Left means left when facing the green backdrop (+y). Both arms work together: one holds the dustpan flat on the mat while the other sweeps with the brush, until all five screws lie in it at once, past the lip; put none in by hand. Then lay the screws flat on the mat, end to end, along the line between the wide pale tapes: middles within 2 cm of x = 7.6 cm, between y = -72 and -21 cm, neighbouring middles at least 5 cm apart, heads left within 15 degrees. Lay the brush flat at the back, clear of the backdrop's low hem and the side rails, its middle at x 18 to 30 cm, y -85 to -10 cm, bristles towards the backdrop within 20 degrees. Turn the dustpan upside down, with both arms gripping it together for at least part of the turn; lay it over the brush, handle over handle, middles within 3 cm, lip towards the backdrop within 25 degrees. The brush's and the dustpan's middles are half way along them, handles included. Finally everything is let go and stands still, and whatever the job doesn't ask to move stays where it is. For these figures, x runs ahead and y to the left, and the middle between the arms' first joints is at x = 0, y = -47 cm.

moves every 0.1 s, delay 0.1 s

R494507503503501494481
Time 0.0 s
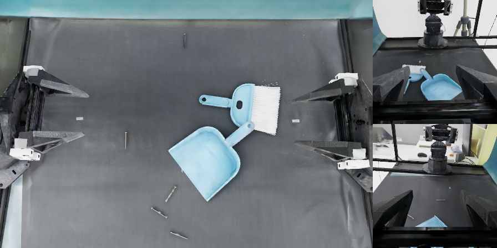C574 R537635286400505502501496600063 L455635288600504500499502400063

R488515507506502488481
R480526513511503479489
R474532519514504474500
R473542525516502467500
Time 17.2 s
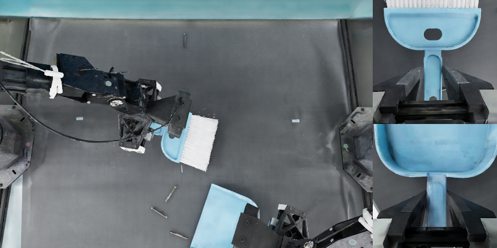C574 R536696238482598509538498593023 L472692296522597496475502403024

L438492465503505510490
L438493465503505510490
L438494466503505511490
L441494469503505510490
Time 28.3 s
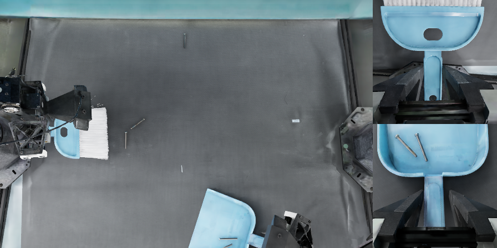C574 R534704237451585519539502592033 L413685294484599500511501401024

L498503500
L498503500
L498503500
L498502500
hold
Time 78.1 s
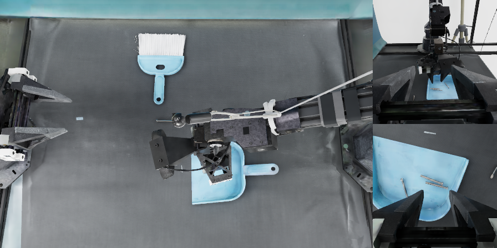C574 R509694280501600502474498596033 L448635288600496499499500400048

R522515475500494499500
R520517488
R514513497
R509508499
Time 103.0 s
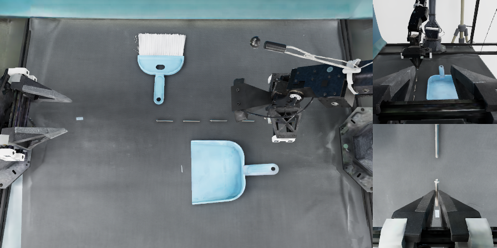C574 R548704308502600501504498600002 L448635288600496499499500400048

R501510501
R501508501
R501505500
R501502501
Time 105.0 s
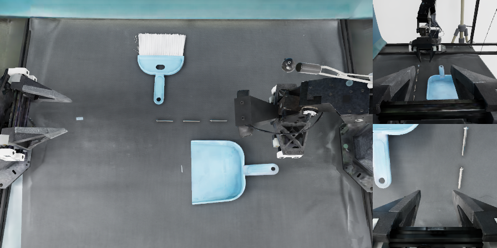C574 R545692295496600501502499600043 L448635288600496499499500400048

R481494455500495508500
R482493465500496507500
R486494481500498505500
R490495491500499503500
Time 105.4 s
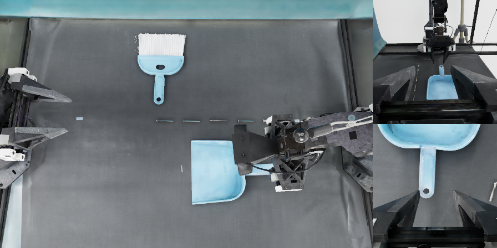C574 R540691279489599501497499600044 L448635288600496499499500400048

R493496496
R493496497
R493496498
R493496498
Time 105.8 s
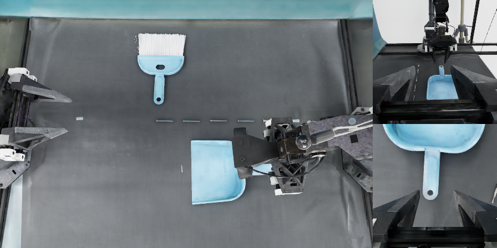C574 R540691279489599501498499600044 L448635288600496499499500400048

R495497498
R497499498
hold
hold
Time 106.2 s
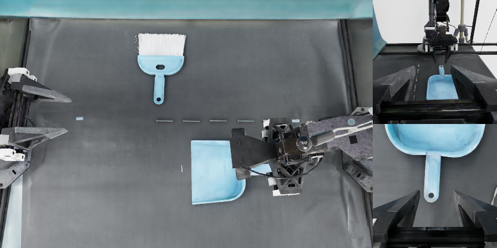C574 R539690278488599501497499600044 L448635288600496499499500400048

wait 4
R506508498500502500494
R510516496500505500494
R512516497500504499500
R511518498
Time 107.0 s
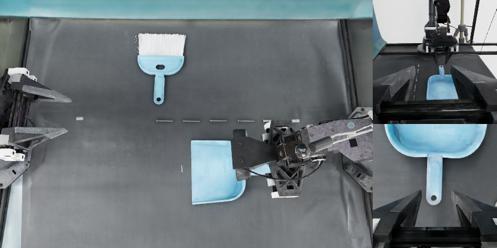C574 R539692277486599501501499600039 L448635288600496499499500400048

R510519500501502498500
R509519500
R509517500500502498500
R509514500
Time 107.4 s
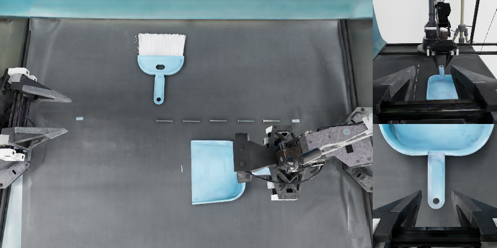C574 R540698277486599502503499600039 L448635288600496499499500400048

R508513501
R507512501
R507512501
R507513501
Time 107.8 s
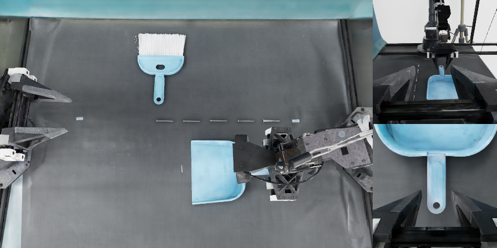C574 R540700277486599502504499600039 L448635288600496499499500400048

R508510501
R508507501
R507504501
R507504501
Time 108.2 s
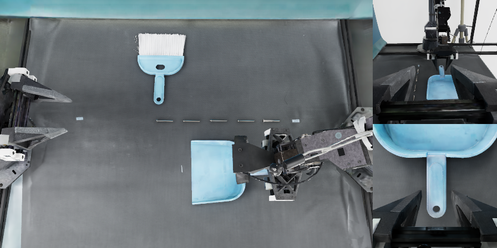C574 R540702277486599502504499600039 L448635288600496499499500400048

R508504501
R508504501
R506503501
R503502500
hold
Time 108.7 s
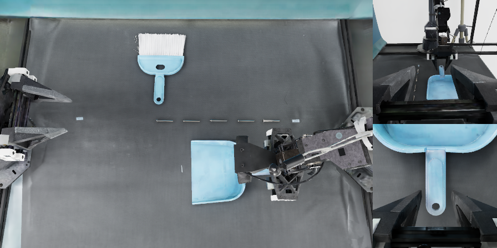C574 R542703277488599502504499600039 L448635288600496499499500400048

hold
hold
R500500500500500500462
R500499500500500500462
R500500500500500500476
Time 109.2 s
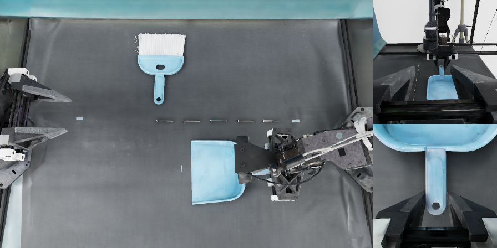C574 R542703277488599502504499600022 L448635288600496499499500400048

R500500500500500500479
R500500500500500500479
R500499500500500500479
R500495500
R500489500
R499480500
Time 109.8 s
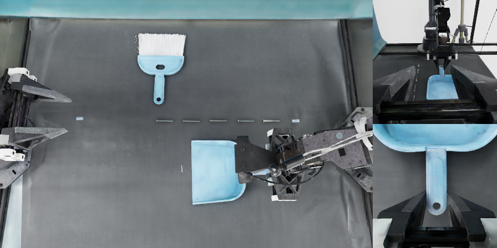C574 R543703277489599502504499600022 L448635288600496499499500400048

R496474500
R475472502499500512490
R456472503499501522490
R439465507499501530490
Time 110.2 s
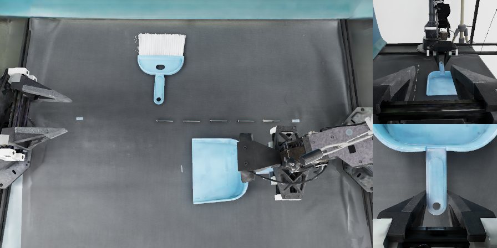C574 R541697277485599501504499600022 L448635288600496499499500400048

R431457510499501535490
R430448512499501537490
R433442513499501538490
R438435514499501538490
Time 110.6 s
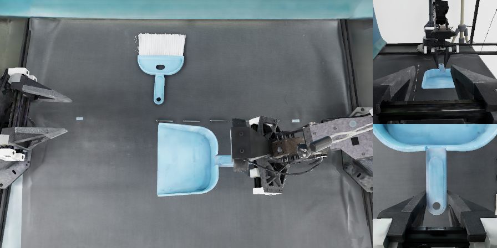C574 R517684280445584500505503600022 L448635288600496499499500400048

R442429515500501538490
R450424516501501538490
R456420516502501538490
R466424515502501534490 L510494499500500497500
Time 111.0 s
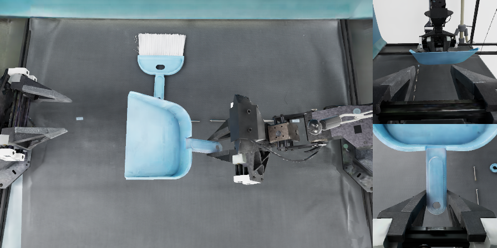C574 R501664284417555501504505600022 L448635288600496499499500400048

R473429514502501530490 L519488499500500494500
R481442512502501523490 L535481498499500488500
R486451510502501519490 L546477497499501484500
R492466507501501512490 L556483498499501479500
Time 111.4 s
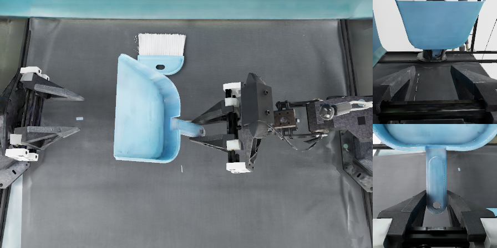C574 R494650287406534502503504600022 L456632288599488499499500400048

R495475505501500508490 L541491499499500483500
R496480504501500506490 L545497499499500480500
R496481504501501505490 L542508499500500478500
R496482503500501505490 L538521499500500476500
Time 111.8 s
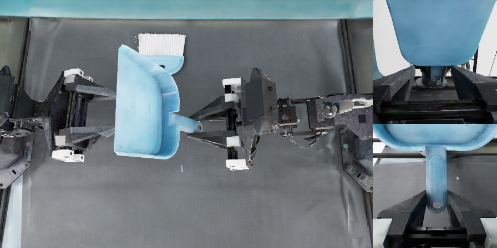C574 R493647288405530502503503600022 L476631287593464499499499400048

R496482503500501505490 L522522499501499480500
R497486502500500504490 L510519499501499485500
R499491502 L502508499501500491500
R499496502 L498500499500500495500
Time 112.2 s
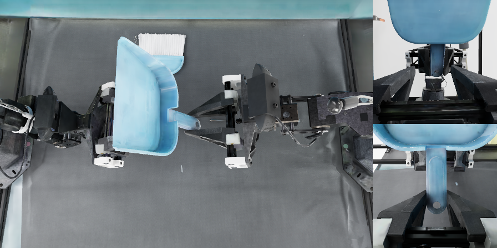C574 R492643288404527502503503600022 L482638287586448500500500400048

R500498500 L498496499
L497495499
L497495499
L497495499
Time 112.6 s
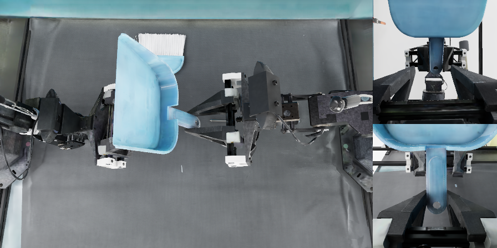C574 R492642289403526502503503600022 L482639287585447500500500400048

L498495499
L498495499
L498497499
L498498499
L499500500
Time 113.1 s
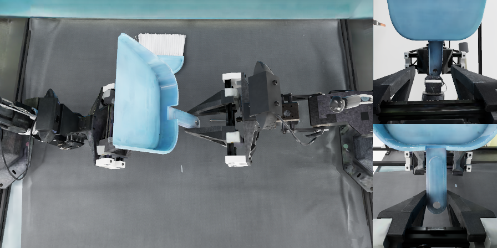C574 R492642289403526502503503600022 L482638287584446500500500400048

hold
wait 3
L509495500500500500492
L517490499500500500492
L516490499500500500495
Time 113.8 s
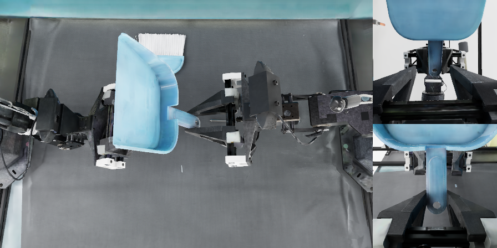C574 R492642289403526502503503600022 L484637287585447500500500400041

L516488499
L516488498
L516487499
L514488498
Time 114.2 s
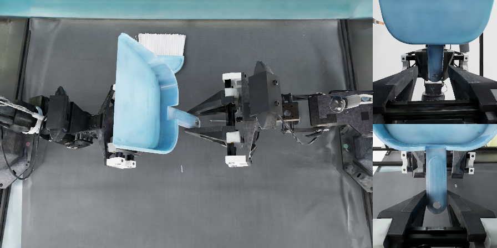C574 R492642289403526502503503600022 L489635287585447500500500400040

L512489498
L508491499
L507491498
L508491498
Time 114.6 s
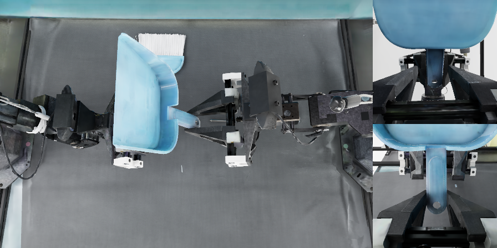C574 R492642289403526502503503600022 L491634286585447500500500400040

L509490499
L509490498
L507491498
L504493499
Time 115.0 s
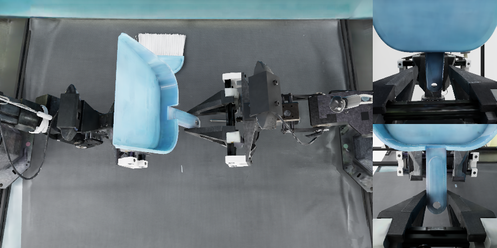C574 R492642289403526502503503600022 L493632286585447500500500400040

L503493499
L503494499
L502494499
L502494499
L502496499
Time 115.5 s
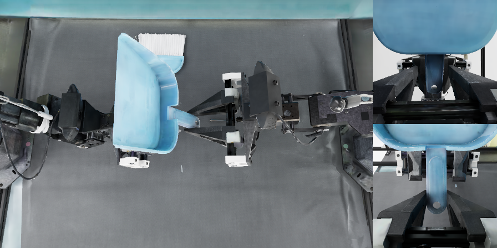C574 R492642289403526502503503600022 L494632286585447500500500400040

L501497500
L500498500
hold
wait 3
L500500500500500500460
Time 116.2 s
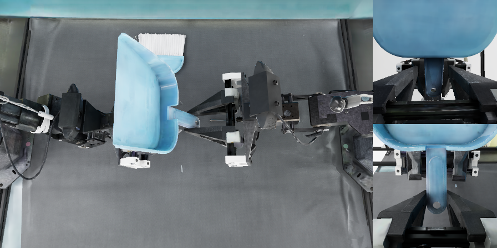C574 R492642289403526502503503600022 L494631286584446500500500400040

L500500500500500500460
L500500500500500500475
L500500501500500500477
L500500501500500500477
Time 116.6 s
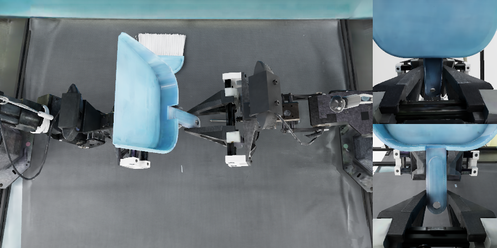C574 R492642289403526502503503600022 L494631286584446500499500400024

L500500500500500500477
R499501500501500504490 L501500500500500504490
R499500500500500509490 L502500500500500509490
R498502500500500515490 L502501500500500515490
R497504500500500518490 L503505500500500520490
R497505500500500520490 L503506500500500523490
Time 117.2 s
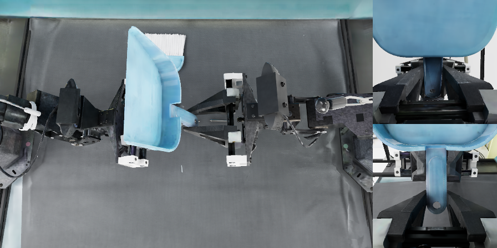C574 R492640289401512502503503600022 L495629286590455500500500400024

R497505499500500521490 L504507500500500525490
R498506499500500521490 L504507500500500525490
R499506499500500522490 L505506500500500524490
R500505499500500522490 L505507500500500524490
